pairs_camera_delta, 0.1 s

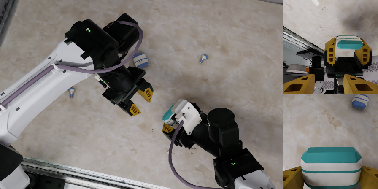R 94 68 700, -58 -35 74, 66 -73 17, 59. L 1 26 615, 50 59 63, 65 -74 18, 29. Camera 779, -1 -24 -97

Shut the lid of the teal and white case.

R: position x=+26 y=+21 z=+15 rotation rx=-11.8 ry=+11.5 rz=-2.9 grip=-10 | L: rotation rx=+0.1 ry=+0.1 rz=+0.0 grip=-1
